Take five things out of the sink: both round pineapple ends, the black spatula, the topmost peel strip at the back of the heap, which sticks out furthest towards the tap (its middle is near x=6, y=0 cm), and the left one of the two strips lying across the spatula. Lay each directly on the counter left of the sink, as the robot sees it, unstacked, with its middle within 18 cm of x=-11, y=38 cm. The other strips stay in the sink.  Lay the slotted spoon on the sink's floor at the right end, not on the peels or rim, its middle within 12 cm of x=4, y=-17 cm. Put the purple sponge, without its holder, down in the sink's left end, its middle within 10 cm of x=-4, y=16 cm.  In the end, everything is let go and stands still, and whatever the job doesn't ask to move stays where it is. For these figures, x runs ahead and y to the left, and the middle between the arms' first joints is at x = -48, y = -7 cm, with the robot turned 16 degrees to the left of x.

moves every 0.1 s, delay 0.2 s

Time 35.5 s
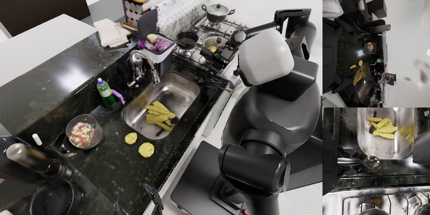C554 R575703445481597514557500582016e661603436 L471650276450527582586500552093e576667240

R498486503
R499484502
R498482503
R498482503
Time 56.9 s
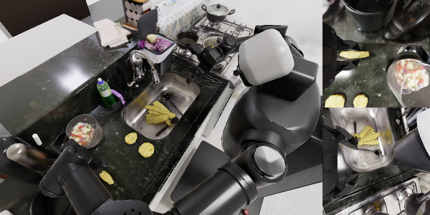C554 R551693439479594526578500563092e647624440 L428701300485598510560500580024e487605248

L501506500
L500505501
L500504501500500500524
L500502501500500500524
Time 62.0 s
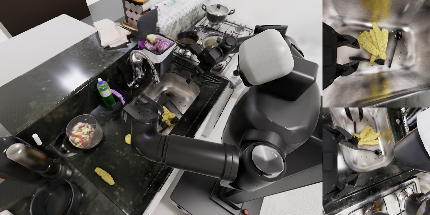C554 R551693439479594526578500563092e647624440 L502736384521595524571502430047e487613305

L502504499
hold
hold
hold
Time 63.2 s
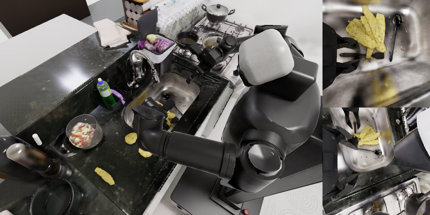C554 R551693439479594526578500563092e647624440 L505745384522595521567501426036e490621310

L500510500
L501505500500500499463
L501502500500500499463
L499500500500500500473
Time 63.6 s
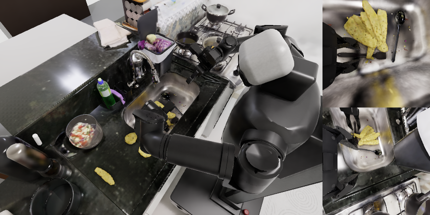C554 R551693439479594526578500563092e647624440 L506749383523595521567500426027e491625310

L500500500500500500484
L500500500500500500484
L500500500500500500484
L503500498499499499490
L505500495498498498490
L508500492498497497490
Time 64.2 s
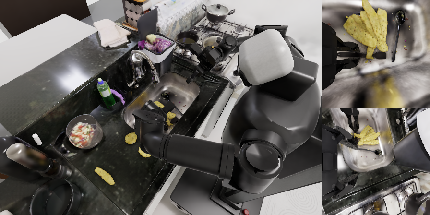C554 R551693439479594526578500563092e647624440 L506749383523595521568499426016e491625310

L510500490497496497490
L509499490496495496490
L510499490496496496490e498506491
L508498491497496497490e498506490
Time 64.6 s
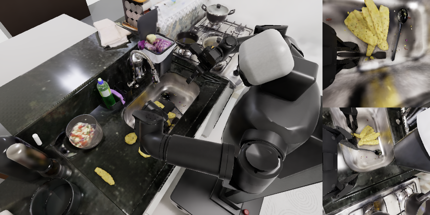C554 R551693439479594526578500563092e647624440 L509748380526595517572493431016e491626308

L509498493498496496490
L505493497499498498490
L501488499
L499488502
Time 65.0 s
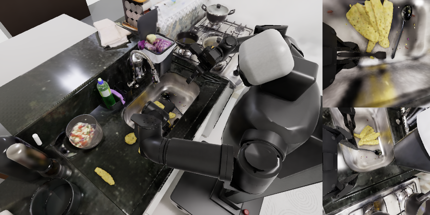C554 R551693439479594526578500563092e647624440 L511748377529595515574488434016e490626307

L498487502
L499486501
L498483502
L498483502
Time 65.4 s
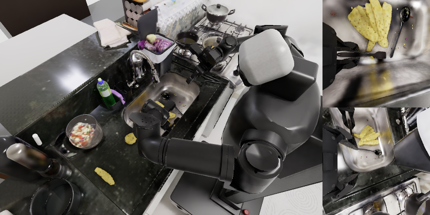C554 R551693439479594526578500563092e647624440 L511742377529595515574488434016e489623306

L498484501
L499488501
L499494501
L500498500
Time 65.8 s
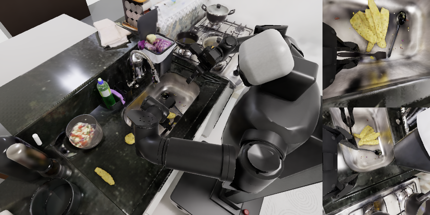C554 R551693439479594526578500563092e647624440 L511737378529595516574489434016e488620305

hold
hold
L497496500501498499490e498498496
L490487502502492500490e495494488
L479475503504485501490e491489479
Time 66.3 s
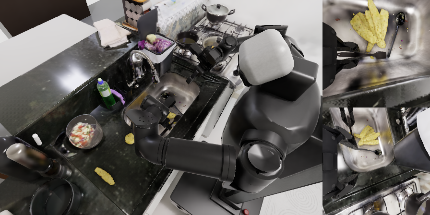C554 R551693439479594526578500563092e647624440 L511737378529594516574488434016e487619303

L472462502505480501490e489483469
L466452496505476502490e489480461
L465445490505476502490e491478456
L468442483504478503490e494478453
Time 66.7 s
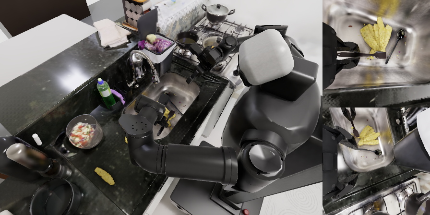C554 R551693439479594526578500563092e647624440 L501724377522594528590492457016e484614293

L472442477503481503490e497479454
L480445474502485503490e500481456
L484452474502488504490e503485461
L490463479501492503490e504489470
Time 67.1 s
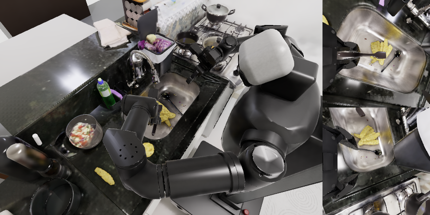C554 R551693439479594526578500563092e647624440 L490702368509593535599496483016e481607277

L494477486501495502490e503493481
L497490495e501497492
L499497498
hold
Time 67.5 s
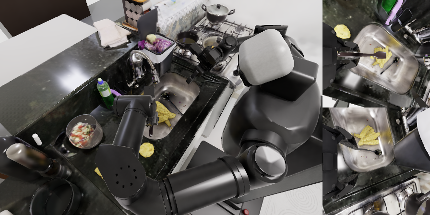C554 R551693439479594526578500563092e647624440 L487693362504593536600500491016e482603267

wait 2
L493500496500497500490e501500495
L474501482500486500490e504502481
L450503461501473500490e509504463
L433507438500463499490e516506448
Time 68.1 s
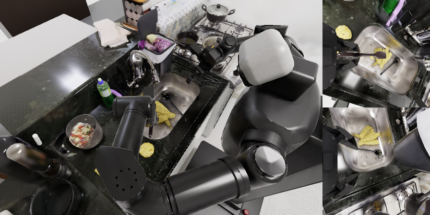C554 R551693439479594526578500563092e647624440 L483692360501593537600500498016e483603262

L429511416498456498490e523507443
L435511402497455498490e528507443
L448511399496458498490e531506448
L466509411496466497490e527504460
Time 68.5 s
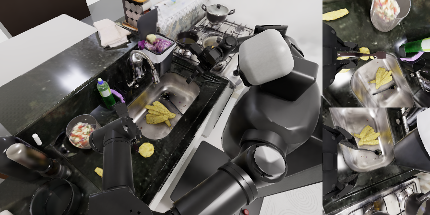C554 R551693439479594526578500563092e647624440 L453695326480594528581499559016e490605242

L483506442497479498490e518502476
L493503475499491499490e508501490
L500503495
L500502499
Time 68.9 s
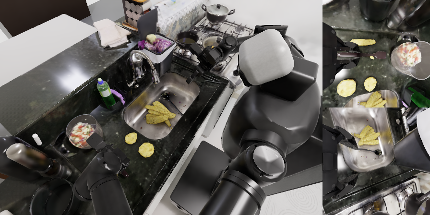C554 R551693439479594526578500563092e647624440 L445697306476595520563500577016e497606232

hold
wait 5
L500506500
L500512500499499501490
L501512499
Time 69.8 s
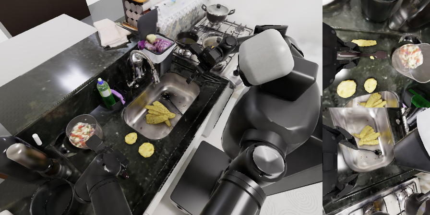C554 R551693439479594526578500563092e647624440 L445697306476595520563499578016e497607231

L503512500
L502512500
L503510500
L502507500
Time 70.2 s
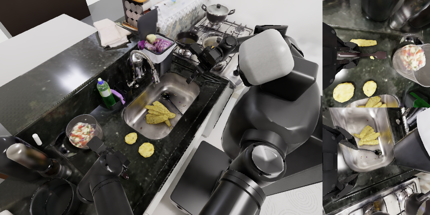C554 R551693439479594526578500563092e647624440 L445702306475595519562501579016e497608232

L501506501
L501504500500501499529
L502503499499501499529
L501501499499500500525
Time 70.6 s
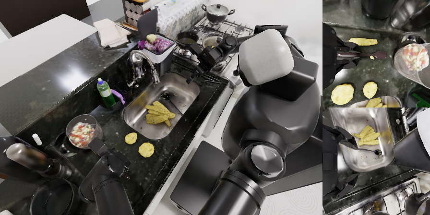C554 R551693439479594526578500563092e647624440 L445704306476595519562500578026e496608232

L501501500500500500511
hold
hold
hold
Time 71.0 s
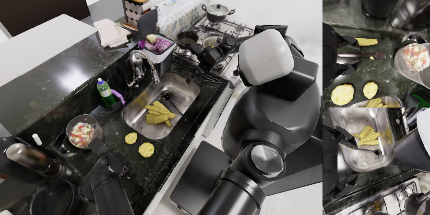C554 R551693439479594526578500563092e647624440 L445704306476595519562500578044e496608232

hold
L500494500
L500488500
L499483502
L498482502
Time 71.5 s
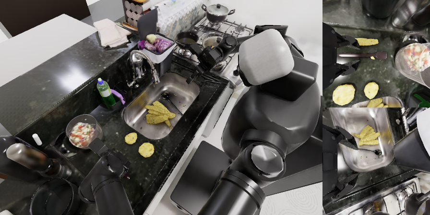C554 R551693439479594526578500563092e647624440 L446703306476595518562500578044e497608232

L498483502
L498483502
L498486502
L498491502
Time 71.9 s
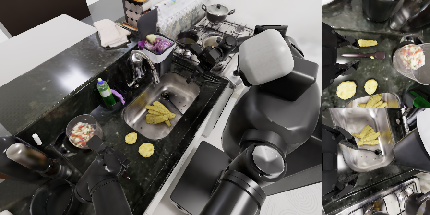C554 R551693439479594526578500563092e647624440 L446697306476595518562500578044e497607231

L499496501
L499498501
L499498501
L499498502
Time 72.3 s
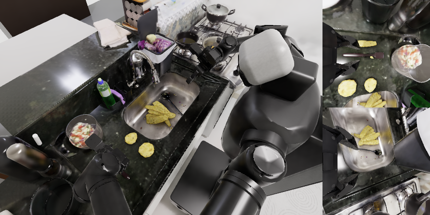C554 R551693439479594526578500563092e647624440 L445695306476595519562500578044e497606231

L499498502
L500498501
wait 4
L501500514e495501506
L508500549502502500500e483506523
L525503591506503498500e472515542
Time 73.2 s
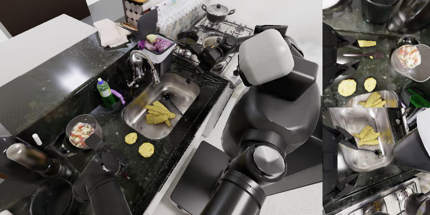C554 R551693439479594526578500563092e647624440 L445694307475595519562501579044e495607235

L549507616509503492500e469528556
L571511616509502487500e475538561
L575510595507499485500e485541554
L557507558504499488500e494531536
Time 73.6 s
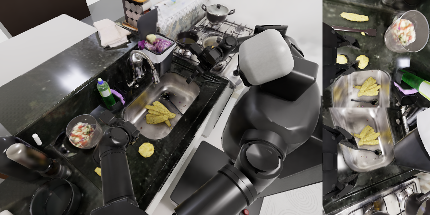C554 R551693439479594526578500563092e647624440 L462696347484595528562487577044e488614249

L526504525502500494500e499515516
L505502506
hold
hold
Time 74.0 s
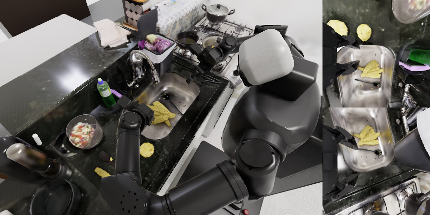C554 R551693439479594526578500563092e647624440 L477697361494595531560479577044e485623261

hold
L501504503e499502504
L501514511499498500500e498506513
L502527523498497501500e497511526
L507541533497496501500e498517539
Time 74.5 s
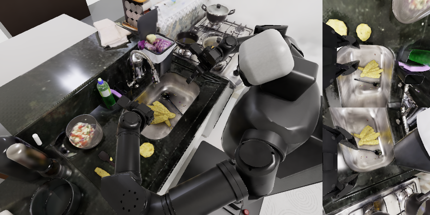C554 R551693439479594526578500563092e647624440 L477699363493595531559479578044e485625264

L510550540497496502500e501520548
L514555545496496505500e505522556
L517555548496497508500e511522561
L521552551498499510500e517522563
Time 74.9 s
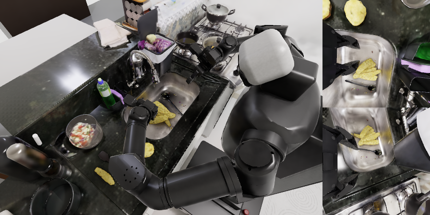C554 R551693439479594526578500563092e647624440 L479716379486595527553484583044e487631281

L521545552500500512500e523520562
L522535552501501514500e527517559
L523523551503502515500e530513554
L523513548505503514500e530510546
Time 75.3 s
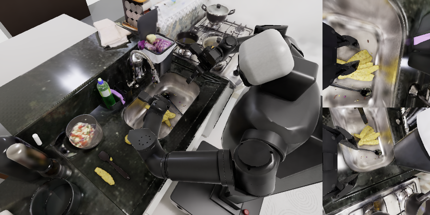C554 R551693439479594526578500563092e647624440 L486733400469591527553493584044e495639304

L521505542505504513500e527507537
L516500533504503510500e522505527
L510499520503502506500e514503516
L504500507501501503500e505501506
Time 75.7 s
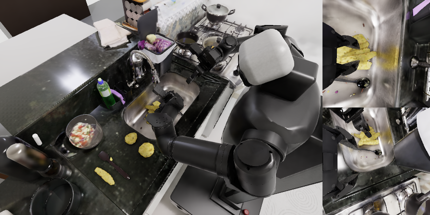C554 R551693439479594526578500563092e647624440 L495735417456582536557496582044e505642318

hold
hold
hold
hold
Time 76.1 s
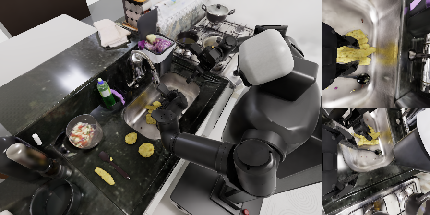C554 R551693439479594526578500563092e647624440 L496735419454581537558496581044e508643322

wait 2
L499506500500500500509
L498512500500500500509
L499511499500500500507
L500511499
L500512500
L500514499e508512497
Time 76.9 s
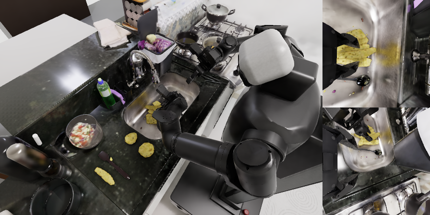C554 R551693439479594526578500563092e647624440 L495739419453580537558496581053e510645322

L501514499e510515496
L502512500
L503511500
L502507499501499498460e506508497
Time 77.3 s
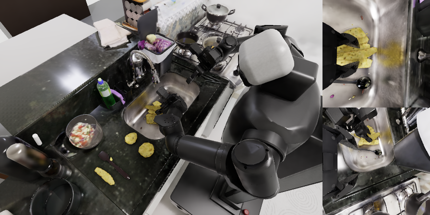C554 R551693439479594526578500563092e647624440 L494744419453580537559497581053e514650321

L502504499500499498460e501501499
L501501500500501499460
L502501500500500499464
L501501500500500499464
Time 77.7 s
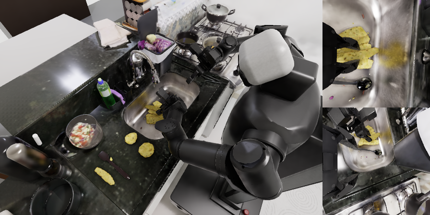C554 R551693439479594526578500563092e647624440 L494745419454580537558496581036e516652319

L501501500500500499464
L502495499
L502489498
L501491499
L499488500
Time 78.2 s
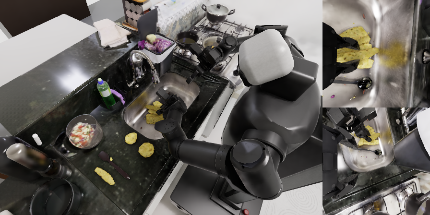C554 R551693439479594526578500563092e647624440 L496744418455581537558496581036e515652319

L499485499
L499482500
L499482500
L500484500
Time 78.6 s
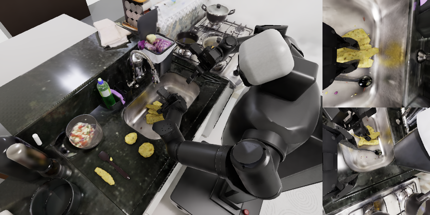C554 R551693439479594526578500563092e647624440 L496740418454581537558496581036e512651317

L499490500
L499495501
L498497501
L498498501
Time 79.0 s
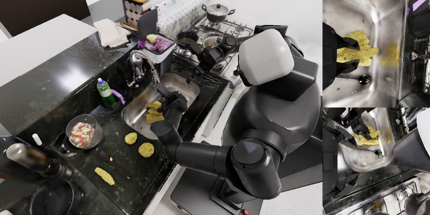C554 R551693439479594526578500563092e647624440 L497736417455581537558495581036e510650315

L498498501
L498497501
L498498501
hold
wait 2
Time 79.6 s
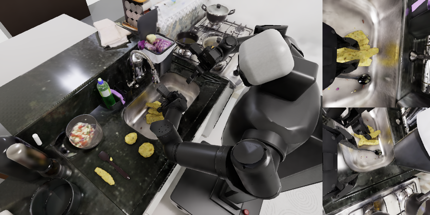C554 R551693439479594526578500563092e647624440 L496736418454581537558495581036e509650315

L499500498e499500498
L496500492501499499490e494501491
L492499484501499497490e489502481
L489498476502498495490e484502470
L486494469503498494490e481501461
L485490463504498493490e479499452
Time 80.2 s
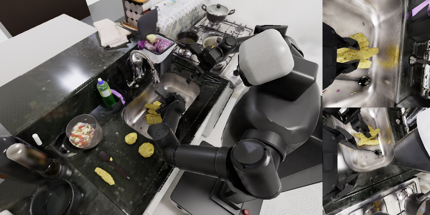C554 R551693439479594526578500563092e647624440 L492735411457582538557491582036e504650306

L482483458505497494490e480496445
L481476455506497495490e482493440
L482469453506498496490e485489436
L483462451506498497490e489484434
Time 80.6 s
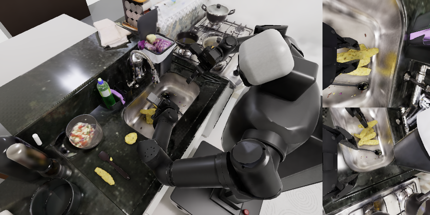C554 R551693439479594526578500563092e647624440 L484727394463582542553481583036e496648285

L487457451507499499490e493480434
L491454451506500501490e498476435
L496454453505501502490e502473440
L501455457504502502490e506471445
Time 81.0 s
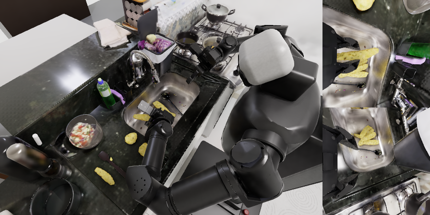C554 R551693439479594526578500563092e647624440 L479712377463580548552475582036e493641264

L506458461503502503490e508472452
L508463467503502503490e510474460
L510471474502503503490e509477468
L508479481501502502490e507482478
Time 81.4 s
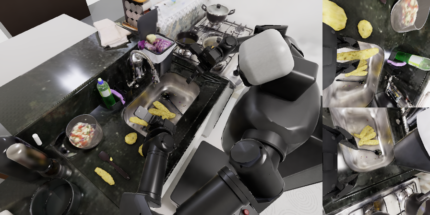C554 R551693439479594526578500563092e647624440 L479695362462575553555472579036e494631245

L506488489e505490487
L503495495e502496495
L502499499
L502501500
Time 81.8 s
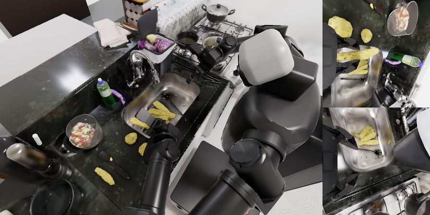C554 R551693439479594526578500563092e647624440 L481689357461574554557473578036e496626238

L502501500
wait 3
L497501499499502502490e500497499
L486502494498505505490e500490496
L471504485496508508490e501480491
L458507472493510510490e503473486
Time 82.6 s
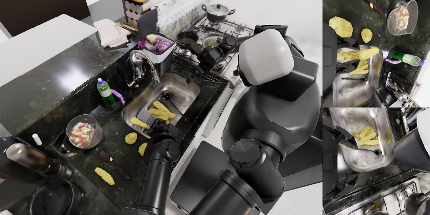C554 R551693439479594526578500563092e647624440 L479690356462573556563476574036e497622235

L451510460490510509490e507471483
L450511448489508506490e512473480
L454511440490505503490e516477479
L462510439491502501490e517483480
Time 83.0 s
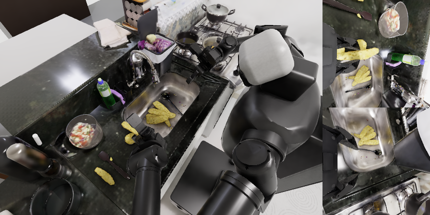C554 R551693439479594526578500563092e647624440 L464693344463575554574490566036e499614230

L473508448493501499490e515489484
L484504467496500498490e510494490
L492501485e504498496
L497500496
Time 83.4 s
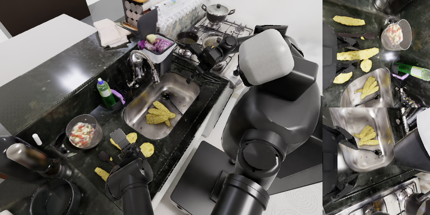C554 R551693439479594526578500563092e647624440 L453697324465581548577495564036e503609224

L498500499
L498500499
L498500499
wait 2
L499505500
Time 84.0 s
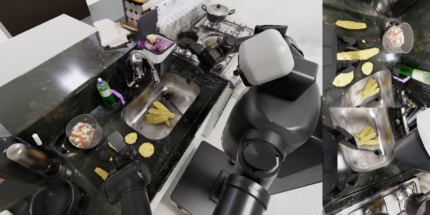C554 R551693439479594526578500563092e647624440 L453697324465581547576495564036e504609224

L499511500500499501490
L501512500
L503513499
L500512500
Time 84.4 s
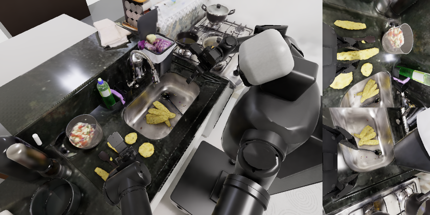C554 R551693439479594526578500563092e647624440 L452700324464580547576496565036e504609224

L502509500
L502507500
L501506500
L501505500500501500520
